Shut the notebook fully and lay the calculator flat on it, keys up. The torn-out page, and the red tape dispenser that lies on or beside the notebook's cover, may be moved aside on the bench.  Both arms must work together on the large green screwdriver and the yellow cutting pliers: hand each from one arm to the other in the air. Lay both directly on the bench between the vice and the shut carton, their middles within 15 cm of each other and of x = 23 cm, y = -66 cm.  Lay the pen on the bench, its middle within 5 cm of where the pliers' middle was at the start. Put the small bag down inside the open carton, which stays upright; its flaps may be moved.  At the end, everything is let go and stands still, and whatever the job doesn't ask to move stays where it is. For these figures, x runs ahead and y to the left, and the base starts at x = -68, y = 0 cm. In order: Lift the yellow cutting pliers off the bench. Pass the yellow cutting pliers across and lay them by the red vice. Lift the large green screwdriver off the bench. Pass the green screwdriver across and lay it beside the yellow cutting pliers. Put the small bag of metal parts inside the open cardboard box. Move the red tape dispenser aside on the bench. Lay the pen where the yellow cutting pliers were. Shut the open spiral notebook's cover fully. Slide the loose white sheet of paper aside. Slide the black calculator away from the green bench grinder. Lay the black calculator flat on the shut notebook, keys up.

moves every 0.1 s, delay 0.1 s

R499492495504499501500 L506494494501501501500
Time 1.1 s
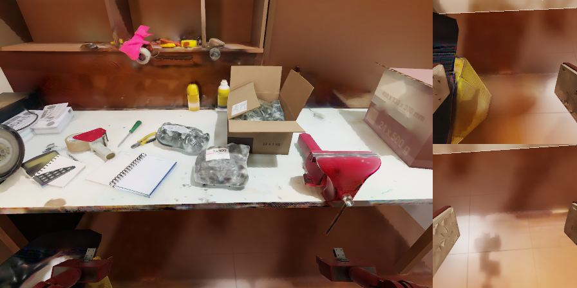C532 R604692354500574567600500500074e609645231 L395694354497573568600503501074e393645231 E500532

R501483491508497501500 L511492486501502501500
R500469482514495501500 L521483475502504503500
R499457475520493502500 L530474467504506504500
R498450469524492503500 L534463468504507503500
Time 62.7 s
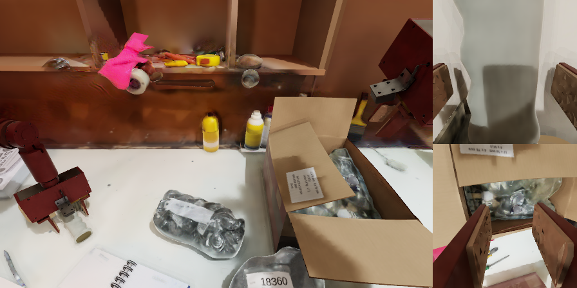C532 R570541333502594535507465594027e593475240 L392628348500600500436500424068e376514291 E500532

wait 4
L500491500
L500481500
L493472488501499500460
L486466474501498499460
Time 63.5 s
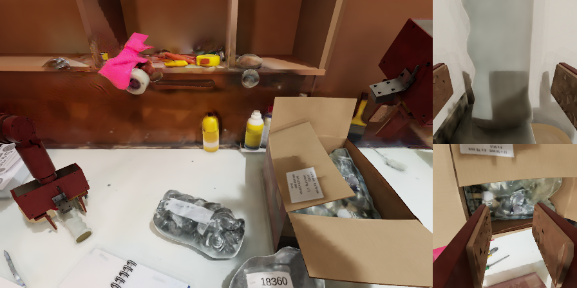C532 R570541333502594535507465594027e593475240 L392624347499600500436500424056e375511288 E500532

L478474459501497499484
L472486447500497500500
L472490447500497500500
L475490451501497499500
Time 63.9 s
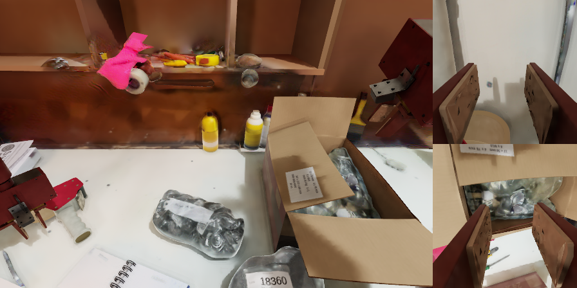C532 R570541333502594535507465594027e593475240 L381615325500600499439499421030e364499271 E500532

L482493465501498499500
L488495477501498500500
L494498490
L499498498
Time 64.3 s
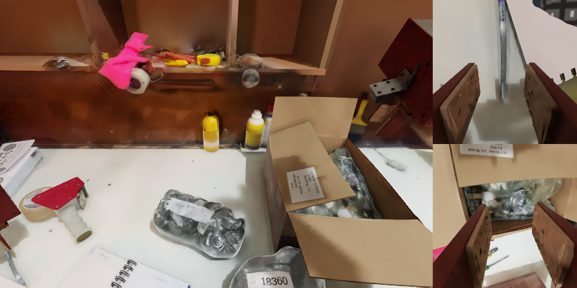C532 R570541333502594535507465594027e593475240 L375613314500600500441500419029e358495261 E500532

hold
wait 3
L496508505
L491515509499501500500
L486528512
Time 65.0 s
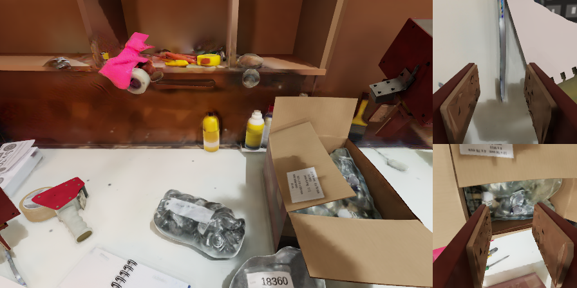C532 R570541333502594535507465594027e593475240 L374614315500600500441500419029e357497262 E500532

L483538515
L489536508499501500500
L497530501
L500519500
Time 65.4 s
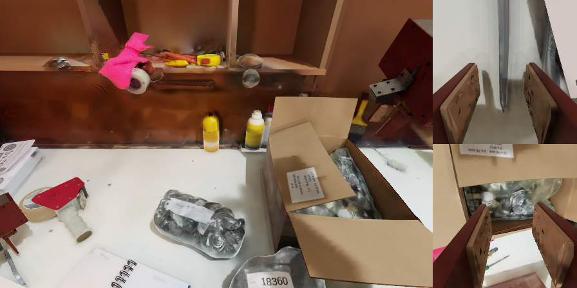C532 R570541333502594535507465594027e593475240 L369628320500600500440500420029e354505270 E500532

L500512500
L501506500500500500471
L501502500500500500471
L500500500500500500494
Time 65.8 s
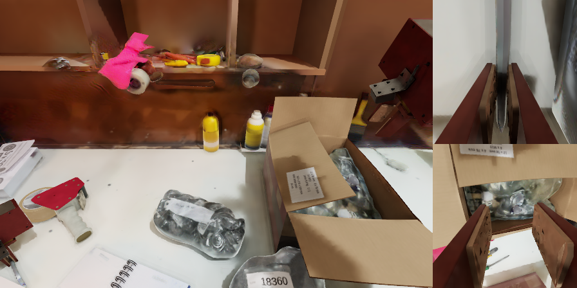C532 R570541333502594535507465594027e593475240 L369632320500600500440500420005e354507272 E500532

hold
hold
hold
hold
